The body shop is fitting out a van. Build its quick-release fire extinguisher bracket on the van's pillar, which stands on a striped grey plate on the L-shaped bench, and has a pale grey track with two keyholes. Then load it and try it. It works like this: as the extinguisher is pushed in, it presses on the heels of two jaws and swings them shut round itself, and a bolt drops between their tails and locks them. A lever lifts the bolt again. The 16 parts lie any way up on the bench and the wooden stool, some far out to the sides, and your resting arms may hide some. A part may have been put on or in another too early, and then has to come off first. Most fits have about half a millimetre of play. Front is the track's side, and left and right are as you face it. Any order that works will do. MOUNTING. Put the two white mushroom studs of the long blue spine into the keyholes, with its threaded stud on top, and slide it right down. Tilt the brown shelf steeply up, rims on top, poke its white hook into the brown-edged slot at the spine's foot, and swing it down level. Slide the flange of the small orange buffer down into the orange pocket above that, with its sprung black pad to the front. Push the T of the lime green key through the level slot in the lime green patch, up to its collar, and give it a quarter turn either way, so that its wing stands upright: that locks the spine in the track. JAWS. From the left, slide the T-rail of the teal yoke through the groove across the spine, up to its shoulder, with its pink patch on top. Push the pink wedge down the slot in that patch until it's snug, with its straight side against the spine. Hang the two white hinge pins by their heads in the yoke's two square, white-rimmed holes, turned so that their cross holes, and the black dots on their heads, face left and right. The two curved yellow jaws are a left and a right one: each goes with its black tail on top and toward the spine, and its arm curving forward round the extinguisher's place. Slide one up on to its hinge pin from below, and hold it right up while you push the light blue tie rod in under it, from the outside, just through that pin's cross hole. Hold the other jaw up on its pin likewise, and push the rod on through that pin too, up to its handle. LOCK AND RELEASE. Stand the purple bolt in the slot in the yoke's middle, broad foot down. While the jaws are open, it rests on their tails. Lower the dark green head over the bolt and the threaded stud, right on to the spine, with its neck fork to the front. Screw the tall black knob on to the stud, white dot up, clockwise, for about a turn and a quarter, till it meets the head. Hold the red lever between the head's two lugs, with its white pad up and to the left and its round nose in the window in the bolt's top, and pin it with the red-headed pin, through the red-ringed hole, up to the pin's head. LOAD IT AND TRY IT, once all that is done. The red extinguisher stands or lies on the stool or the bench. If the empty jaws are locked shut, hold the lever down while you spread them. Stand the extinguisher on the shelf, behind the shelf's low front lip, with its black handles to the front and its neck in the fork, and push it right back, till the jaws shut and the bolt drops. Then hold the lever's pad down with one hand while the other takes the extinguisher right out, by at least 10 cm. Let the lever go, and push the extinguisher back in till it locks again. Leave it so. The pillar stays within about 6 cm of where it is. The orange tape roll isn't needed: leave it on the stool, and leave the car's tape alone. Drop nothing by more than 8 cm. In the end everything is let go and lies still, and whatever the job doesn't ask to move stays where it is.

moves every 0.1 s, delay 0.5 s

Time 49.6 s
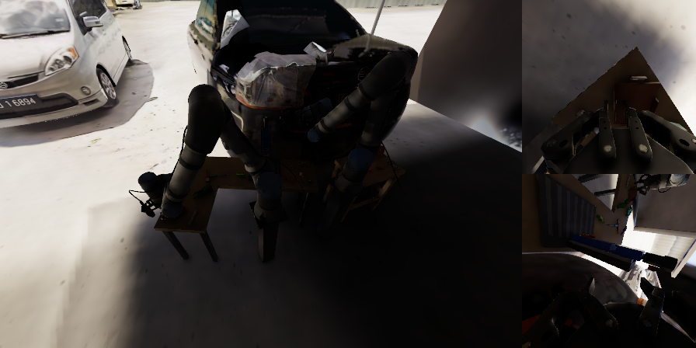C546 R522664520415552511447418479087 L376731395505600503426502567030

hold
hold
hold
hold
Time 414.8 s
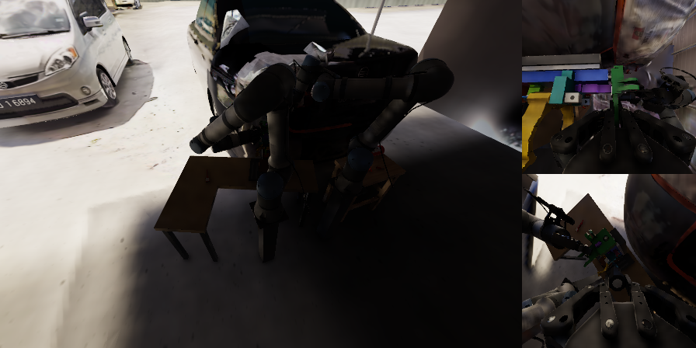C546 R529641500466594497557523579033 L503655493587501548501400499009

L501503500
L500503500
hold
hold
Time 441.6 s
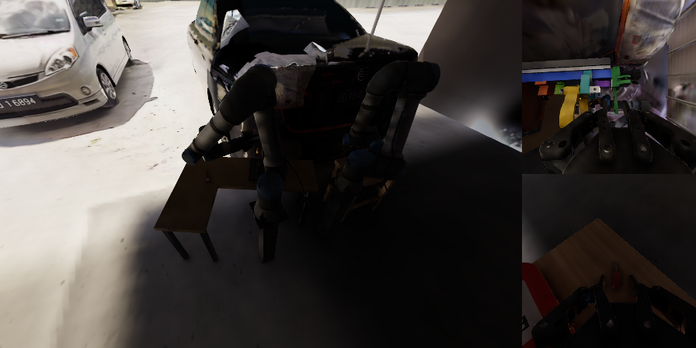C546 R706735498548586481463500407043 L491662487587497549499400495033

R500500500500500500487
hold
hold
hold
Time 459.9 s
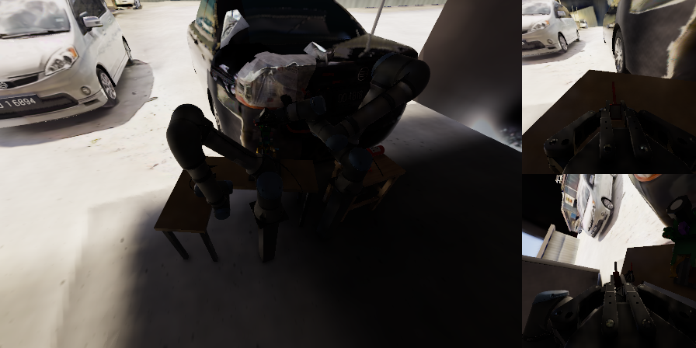C546 R489625466414542529549584524013 L405722472479547586597502523023

R513569551493523505490
R521564551494523505490
R520544538495517505490
R511520519498508502490
R504505505
hold
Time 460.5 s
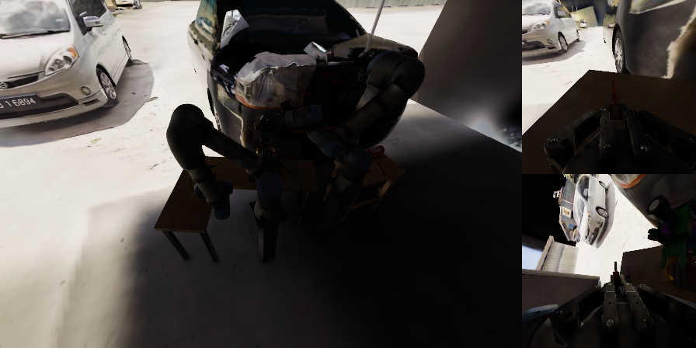C546 R490638474418542539549586512013 L405722472479547586597502523023

hold
hold
hold
L500500500499501500490
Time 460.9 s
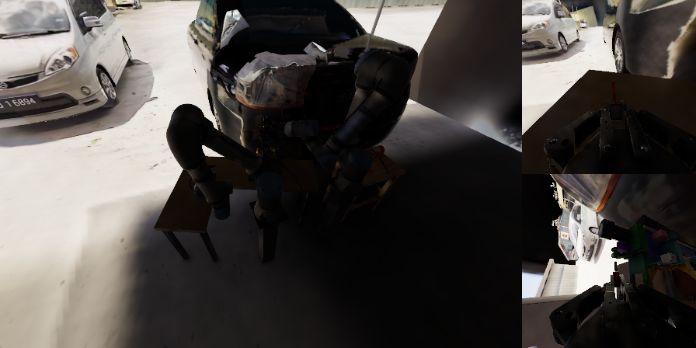C546 R495652486424540551546589499013 L405722472479547586597502523023

L499502503498502500490
L497504506497505501490
L496505510497507501490
L496505513496510501490
L497504517495512500490
L497503520494514501490
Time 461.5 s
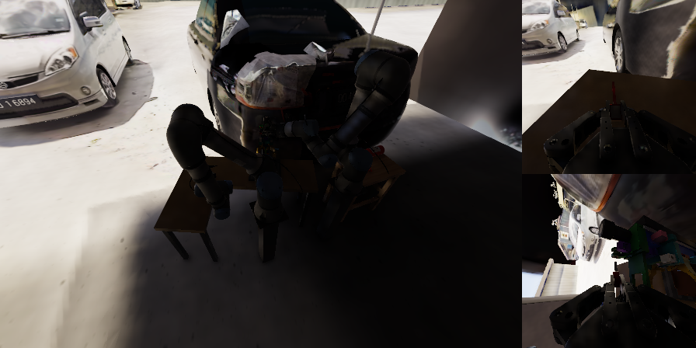C546 R496652486424540551547588499013 L405722472480547586598501522023

L499499522494515501490
L501496524494517501490
L504491525494518501490
L507487526494519501490
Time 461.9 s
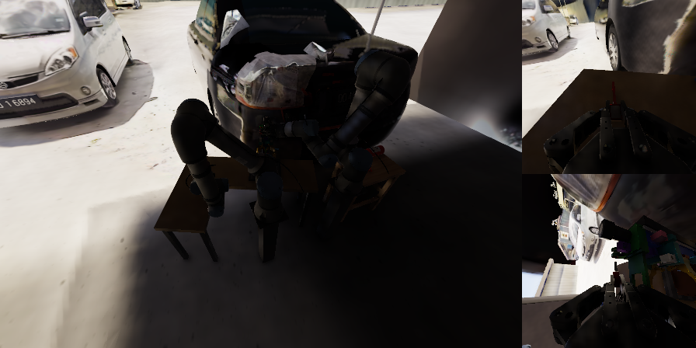C546 R496652486424540551547588499013 L404724477490552585599503510023

L510483525494518501490
L513479524495518501490
L515477522496517501490
L516476520497516501490
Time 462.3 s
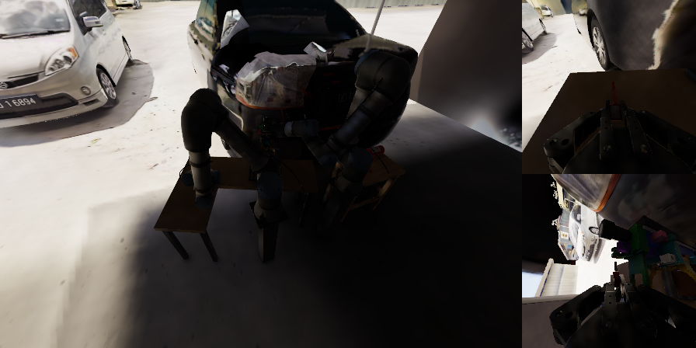C546 R496652486424540551547588499013 L404724484504557582600503492023

L515477517497515501490
L514479514498512501490
L511483510498509500490
L508489506499505500490
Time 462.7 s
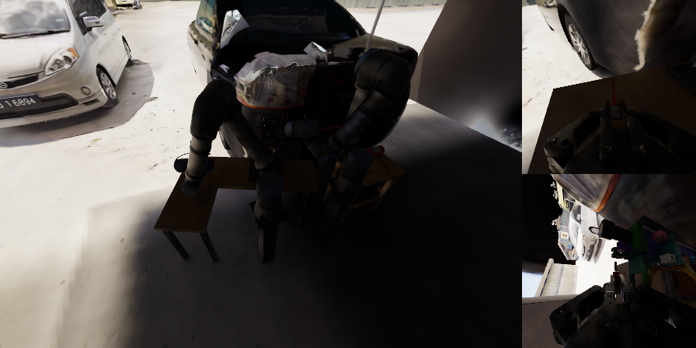C546 R496652486424540551547588499013 L409717494524563574594503467023

L503495502
hold
hold
hold
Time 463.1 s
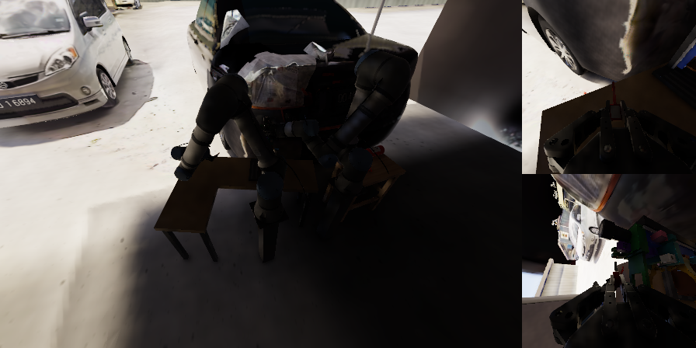C546 R496652486424540551547588499013 L413710499534566567588502453023

hold
L501498501500501500490
L504494503499503500490
L509487506499507500490
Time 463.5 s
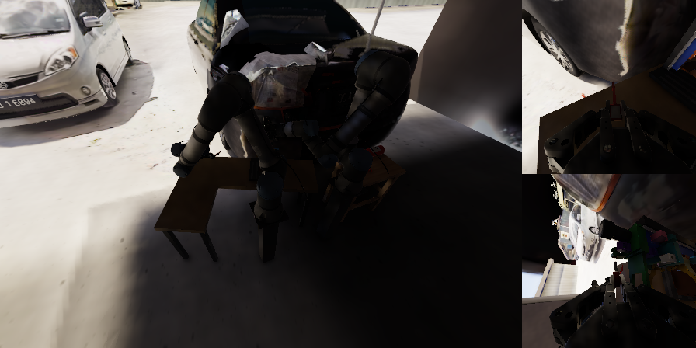C546 R496652486424540551547588499013 L415708501536566566587502450023

L515480509499510500490
L521472511499513500490
L527465513498516500490
L534458512498518500490
L540453511498520500490
L545447508498521500490
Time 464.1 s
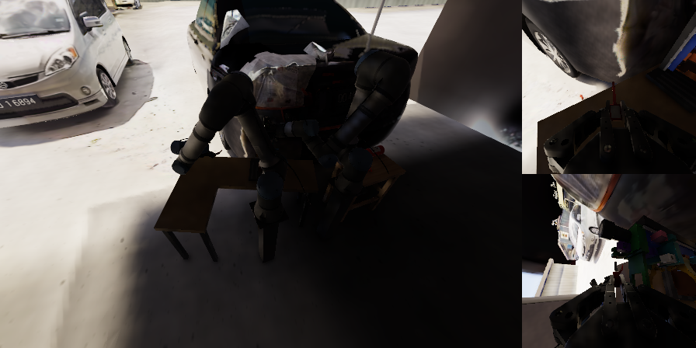C546 R496652486424540551547588499013 L418705502541566562583501444023

L549442506499522499490
L554439502499522499490
L556438497500522498490
L557438493499522498490
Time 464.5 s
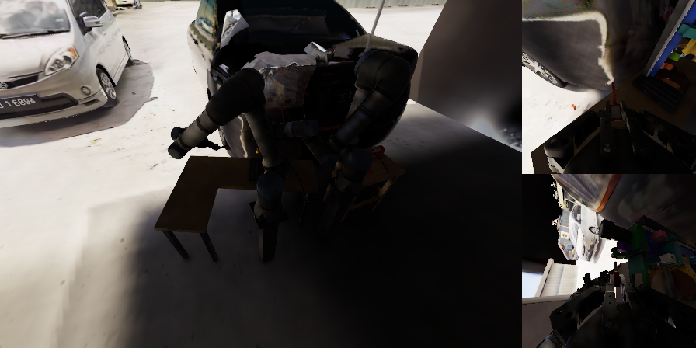C546 R496652486424540551547588499013 L427693506552568552571499430023

L555439489500521498490
L552443487500519498490
L546450486501516498490
L539458487500514497490
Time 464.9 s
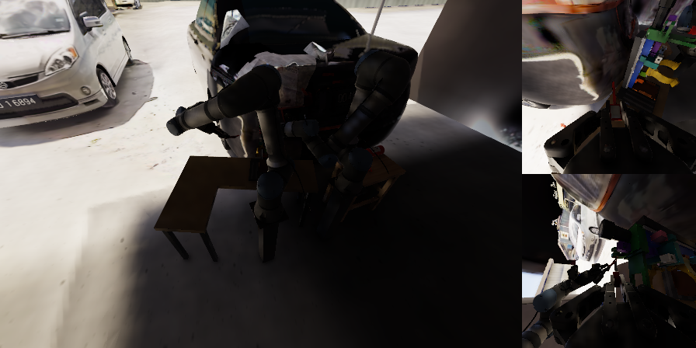C546 R496652486424540551547588499013 L446672508565567535549497413023

L530468489500510498490
L518480493500506499490
L508492496
L501498499
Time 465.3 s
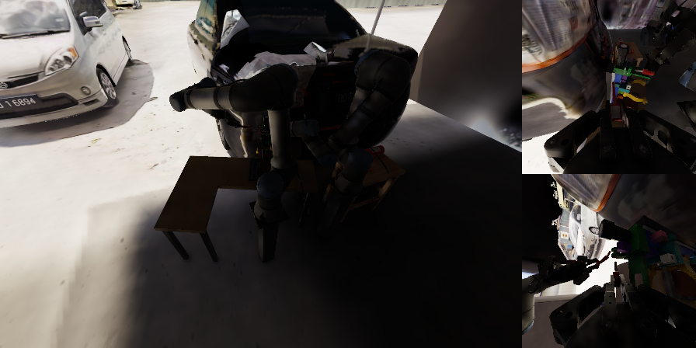C546 R496652486424540551547588499013 L466650504574565517525496403023

hold
hold
hold
L505503502501505503490
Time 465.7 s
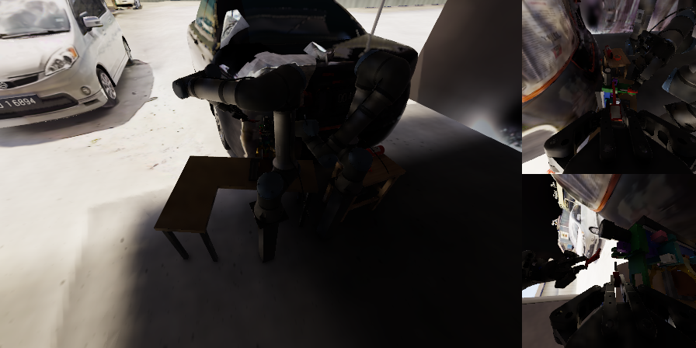C546 R496652486424540551547588499013 L476640500577564508514495401023

L515508506504515507490
L520510508505518509490
L513506506503512506490
L503502502501503502490
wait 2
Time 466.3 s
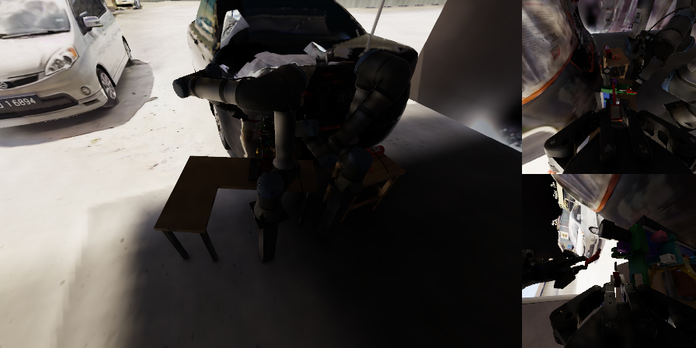C546 R496652486424540551547588499013 L478640500575566504507497400023

hold
hold
L501502500
L503504501501500501490
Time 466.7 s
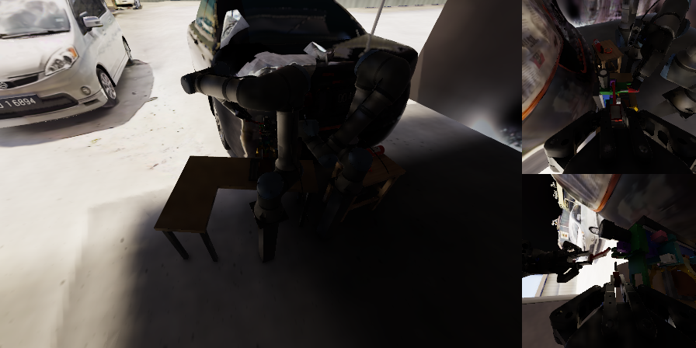C546 R496652486424540551547588499013 L481642502571570498497500400023

L503505501
L502503501
hold
hold
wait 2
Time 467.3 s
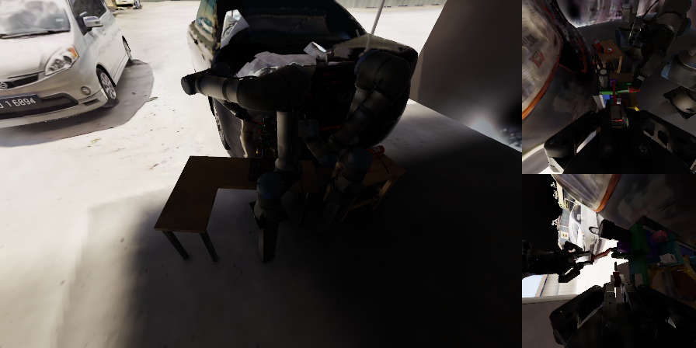C546 R496652486424540551547588499013 L481643502571570499497501400023

L500501500
L500502500
L500502500
L500502500
L500502500
L500503500
L500503500
L500504500
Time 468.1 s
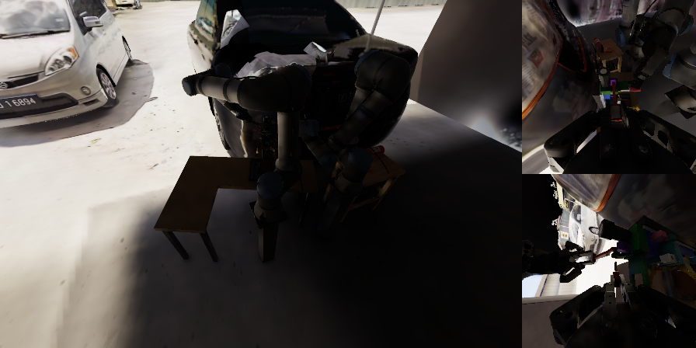C546 R496652486424540551547588499013 L481644502571571499497501400023

L501504500
L501504500
L500503500
L500503500
L500503500
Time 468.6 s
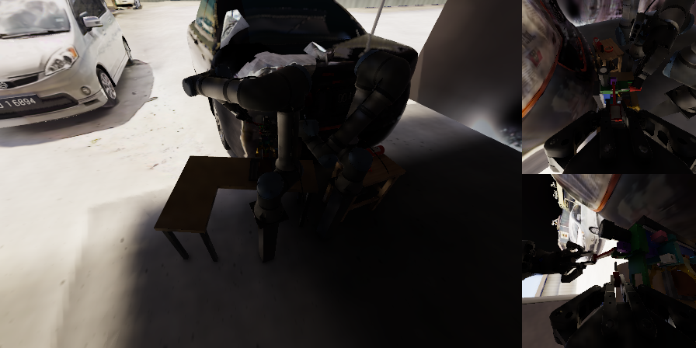C546 R496652486424540551547588499013 L481645502571571499497501400023

L500503500
L500503500
L500503500
L500503500
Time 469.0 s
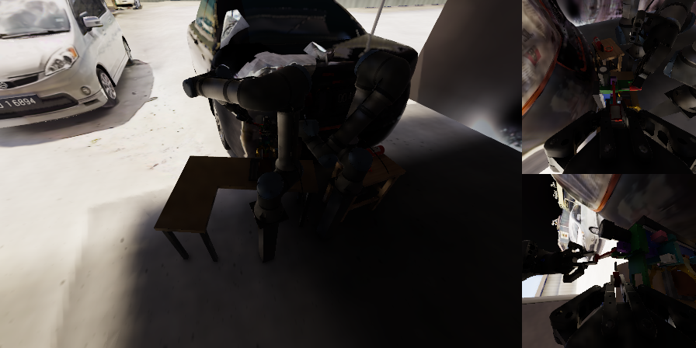C546 R496652486424540551547588499013 L482646502571571499497501400023

L500503500
L500502500
hold
hold
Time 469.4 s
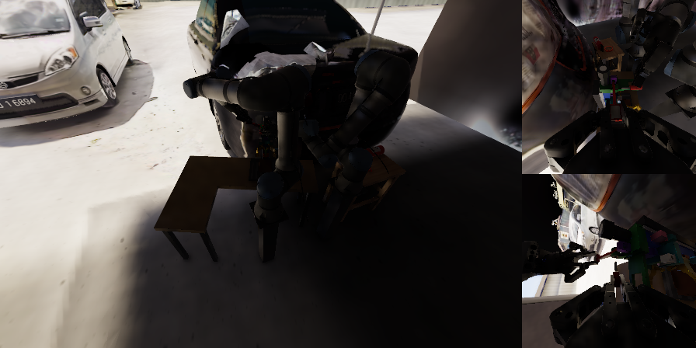C546 R496652486424540551547588499013 L482647502571571499497501400023

hold
L501501500
L502501500
L503500500
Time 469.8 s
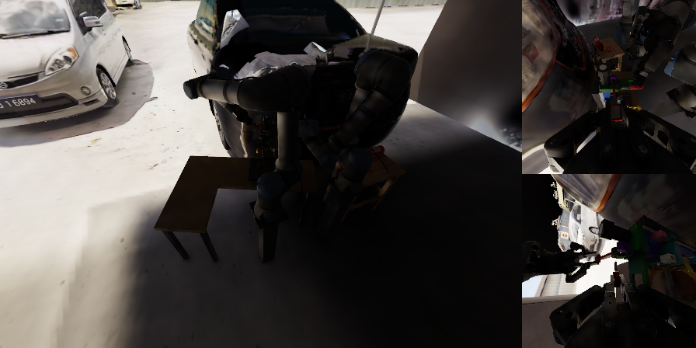C546 R496652486424540551547588499013 L482647502571571499497501400023

L502500500
L502499500
L502499500
L502499500
L503500500
L503500500
L502499500
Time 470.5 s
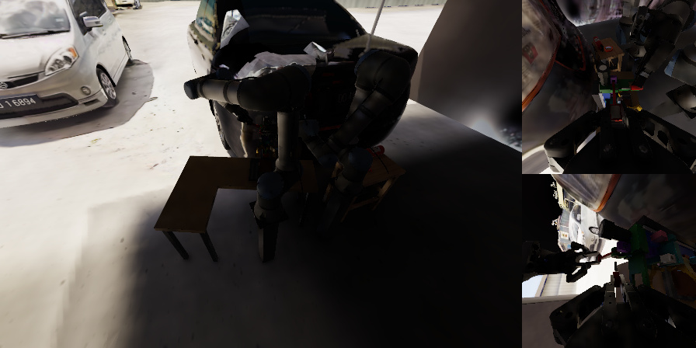C546 R496652486424540551547588499013 L482648502571571499497501400023

L502499500
L502499500
L503499500
L502499500
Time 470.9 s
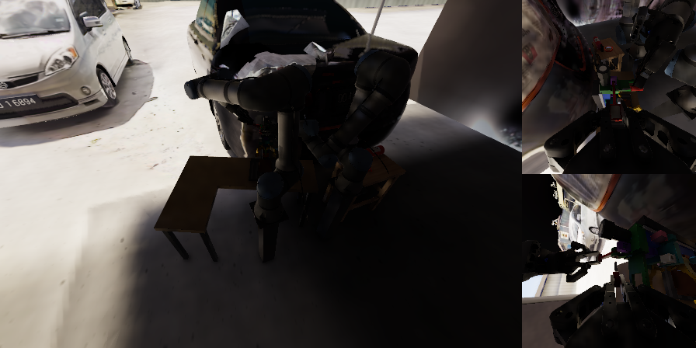C546 R496652486424540551547588499013 L483648502571570499497501400023

L503499500
L502500500
L502500500
hold
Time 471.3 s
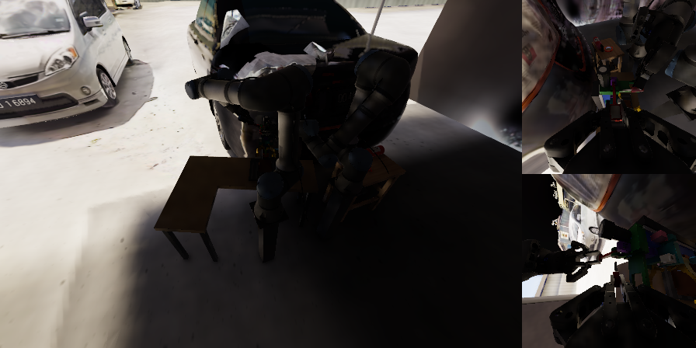C546 R496652486424540551547588499013 L484648502571570499497501400023

hold
hold
hold
hold
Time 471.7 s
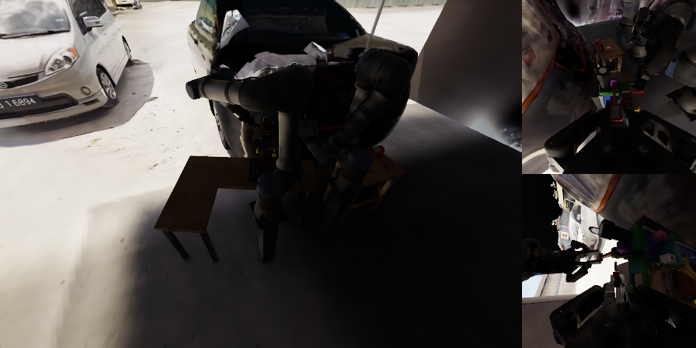C546 R496652486424540551547588499013 L485648502571570499497501400023

hold
L501499499500501499490
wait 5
R500500502
R500500505501502500490
R501501507
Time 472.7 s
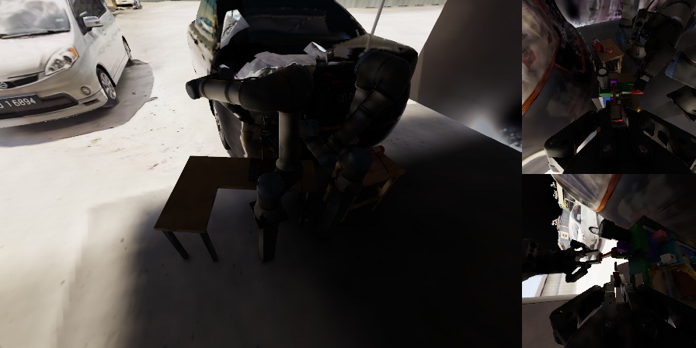C546 R496652486424540551547588499013 L485647502571570499497502400023

R501501505
R500501502
hold
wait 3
R500500501
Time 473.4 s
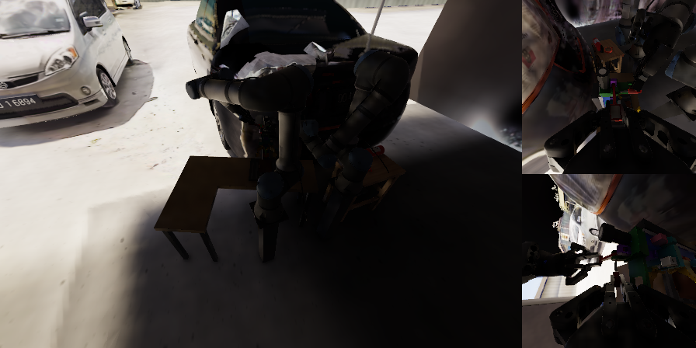C546 R496652488425540553546589499013 L485647502571570499497501400023

R500500502
R500500502
R500500502
R500500502
R500500503
R500500502
R500500502
R501500502 L500500500501499500490
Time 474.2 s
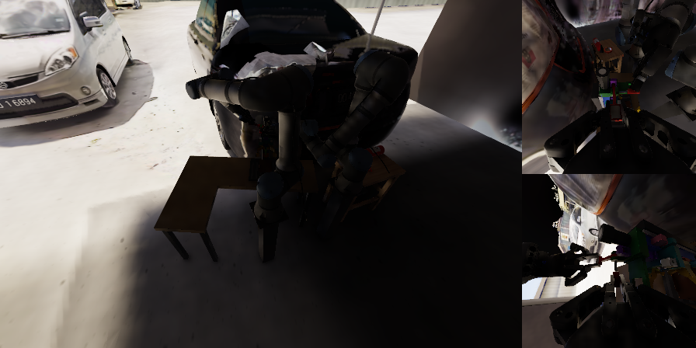C546 R496652488425540553547588499013 L485647502571570498496501400023

R501500503
R501500503
R501500503501501499490 L500499500500500501490
R500500502 L500500500499502501490
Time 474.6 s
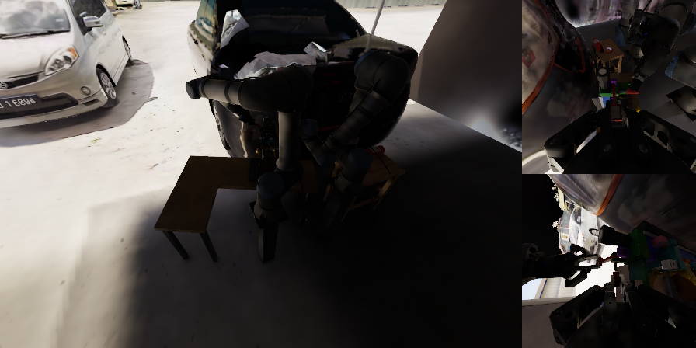C546 R496652489425540553546589499013 L485647502571570498496501400023

R500500502
R500499502
R500500503
R500500503
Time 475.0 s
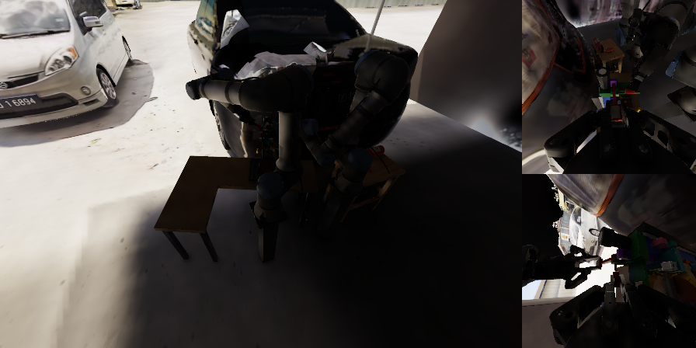C546 R496652490425540553547588499013 L485647502571570499497502400023

R500500503
hold
R501500502
R501500503
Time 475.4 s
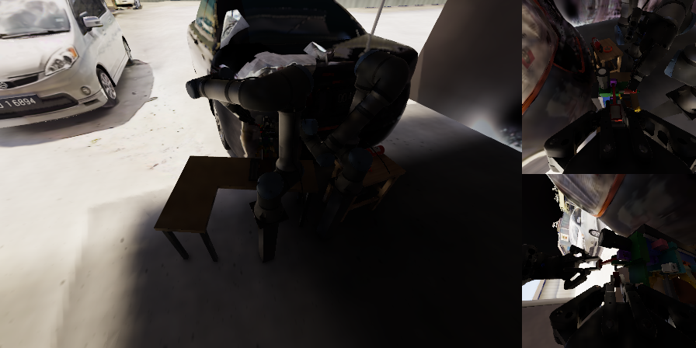C546 R496652491426540554547588500013 L485647502571571498496501400023

R501500503500499501490
R500500503499498501490 L501500500500499499490
R500500502
R500500503
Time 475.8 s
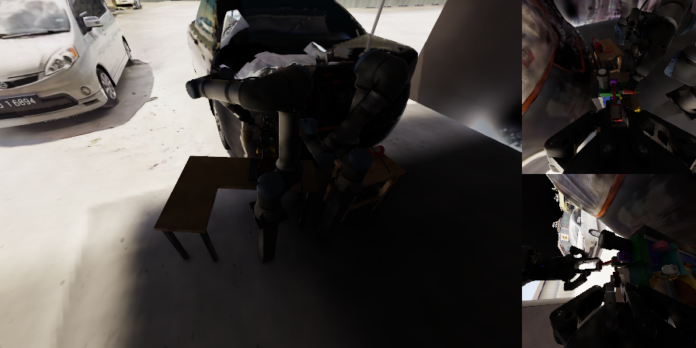C546 R496652491426540554547588500013 L485647502571571498496501400023

R500500502 L501499500499501500490
R501500502501501500490 L500499500499501501490
R500500502 L500500500499502502490
R501500502 L499501499500500502490
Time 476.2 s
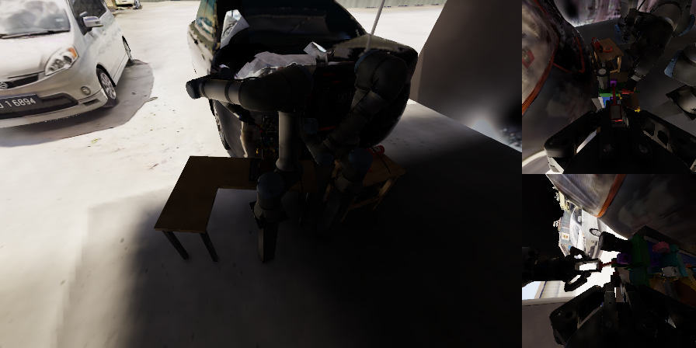C546 R496652492425540552546589500013 L485647502571570498496501400023

R501500503
R501500502 L499500500500498500490
R501500503 L500500501501498499490
R500500503 L500500501501498498490
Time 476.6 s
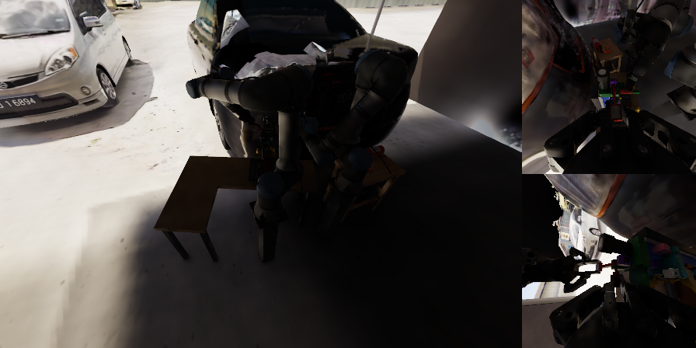C546 R496652493425539553547589500013 L485647502571571497495500400023

R499500503500499500490 L500500500
R499500503 L500500500499502499490
R500500502 L500500499498503501490
R501500503 L500501499498503502490
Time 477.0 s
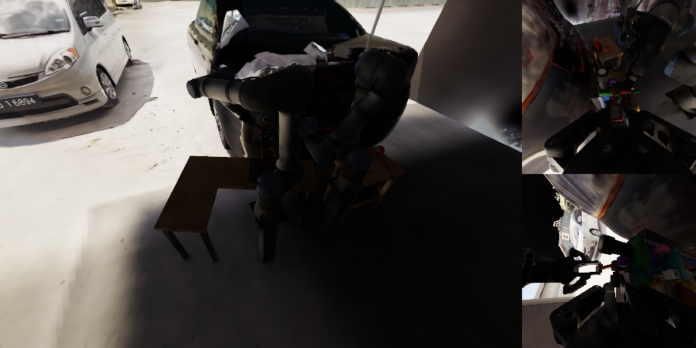C546 R496652494425539553546589500013 L485647502570571498496500400023

R500500500 L500500500500500500490
L500500500500500500490
R500500499
hold
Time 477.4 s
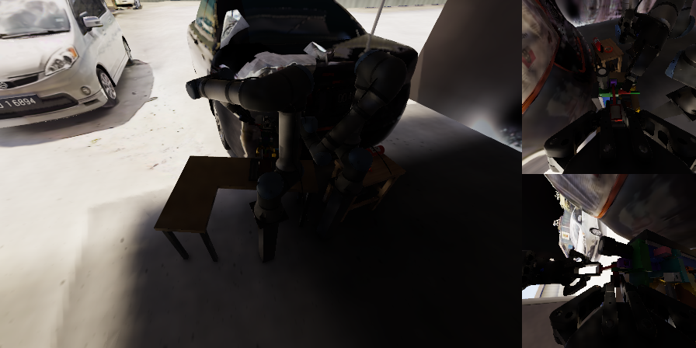C546 R496652495424539552546589500013 L485647502571570498496501400023

hold
hold
hold
L500500501500500500526
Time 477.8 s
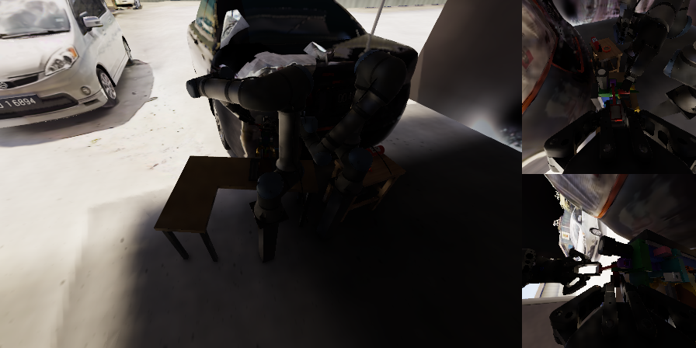C546 R496652495424539552546589501013 L485647502570571496495500400023

L500500500500500500526
L500500500500500500526
L500500500500500500518
L500500500500500500505
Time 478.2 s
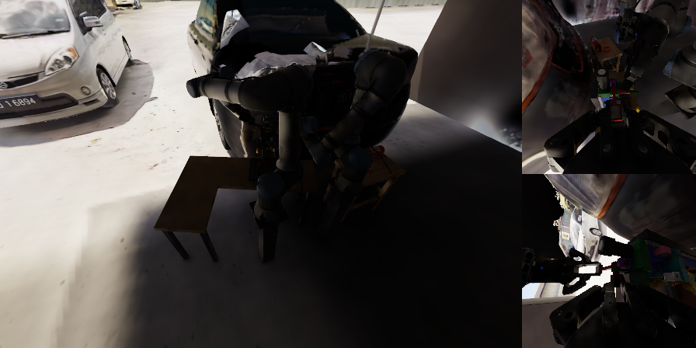C546 R496652494424539552546589500013 L485647502570571496494500400023

hold
hold
hold
hold
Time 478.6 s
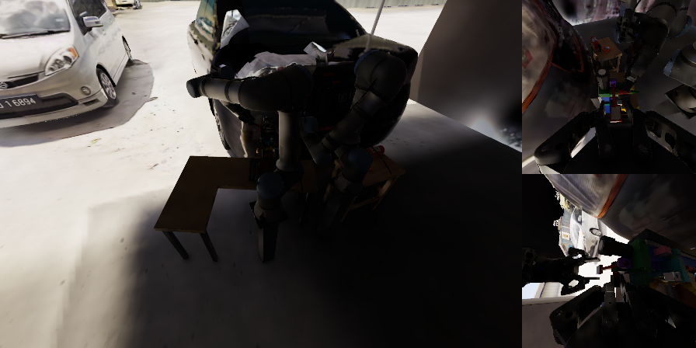C546 R496652494424539552546589500013 L485647502570571496494500400046

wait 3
L490490501
L481481501
L473473502
L473474501
L482483501
L492493500
hold
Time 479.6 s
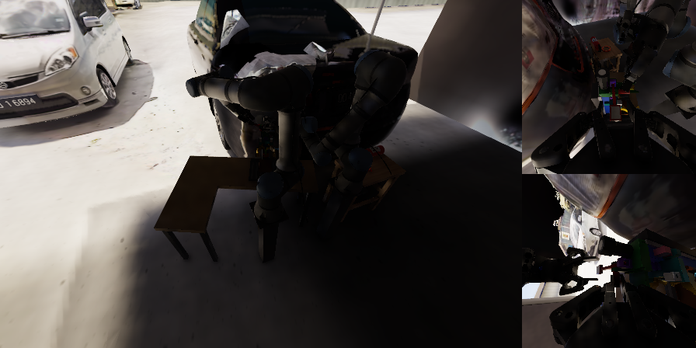C546 R496652494424539552546589500013 L484645502570571496494500400049

hold
R500500500500499500516
R500500500500499500516
R500500500500500500516
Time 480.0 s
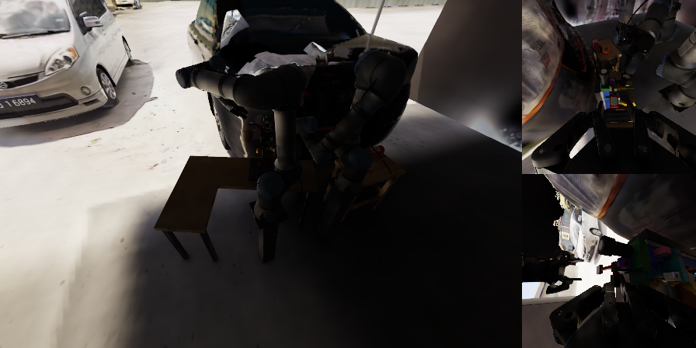C546 R496652494424539552546589500013 L475637503570571496495500400049

R500500500500500500508
hold
hold
hold
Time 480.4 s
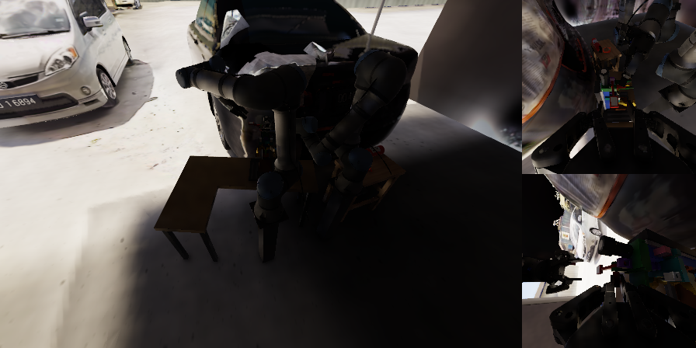C546 R496652494424539552546589501021 L475637503570571496495500400049

hold
hold
hold
hold
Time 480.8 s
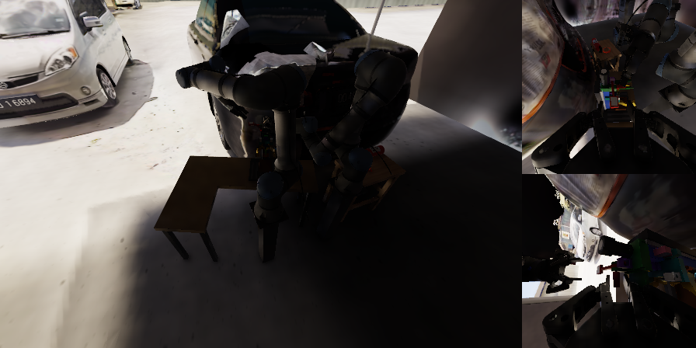C546 R496652494424539552547589501029 L475637503570571496495500400049

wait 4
R506496495
R520487484
R533482476
R532484479
R517493490
R505498498
hold
hold
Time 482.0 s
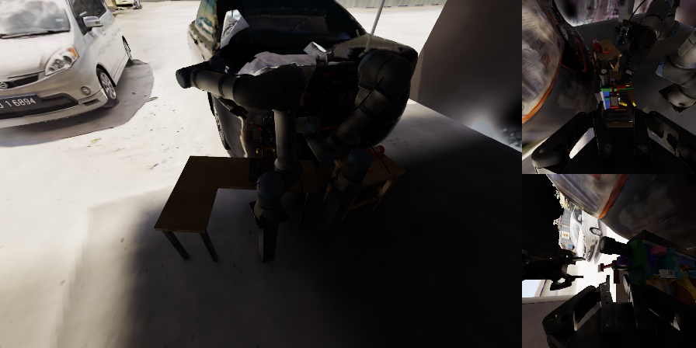C546 R500650491424540552547588501029 L475637503570571496494500400049

hold
R502501503500501499500
R507505512502502496500
R517509527503504492500
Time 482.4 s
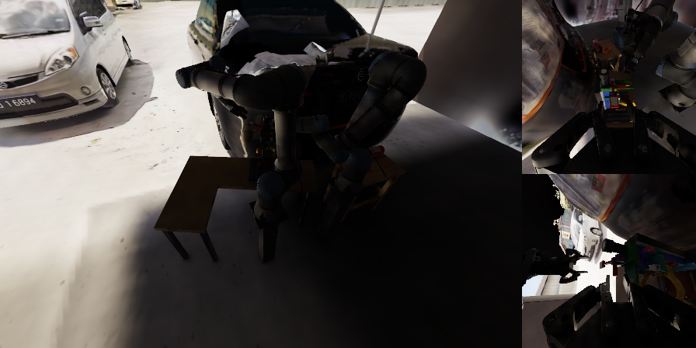C546 R506647487424539552546589501029 L475637503570571496494500400049

R528515541505505487500
R541519552504506483500
R553524558504507479500
R568528561503508476500
R581531560501509474500
R594534555498509473500
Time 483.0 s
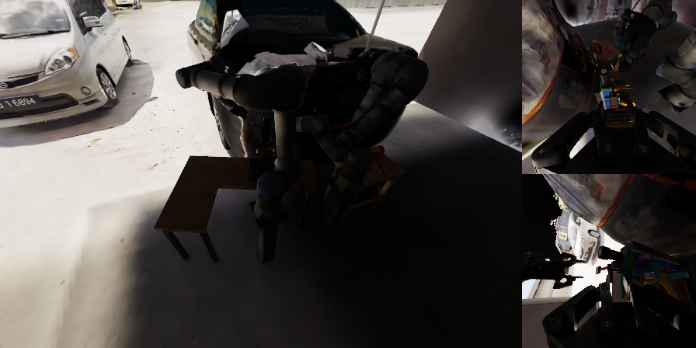C546 R510649494428543555552585502029 L475637503570571496494500400049

R604535546494509473500
R612536534491509474500
R616535520487509475500
R616534505485509478500
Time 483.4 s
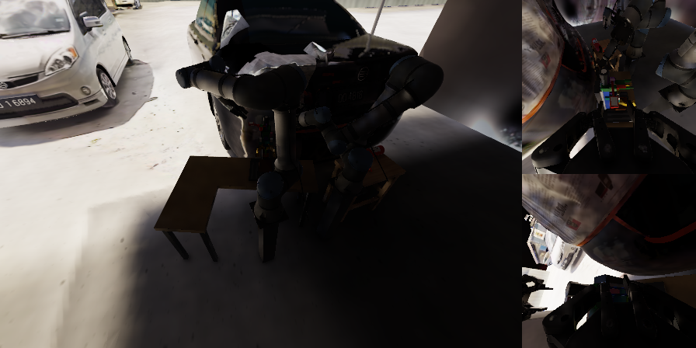C546 R530658515447557563573568500029 L475637503570571496494500400049

R611531491483508481500
R603528479482508485500
R593525469482507488500
R579521464483507491500
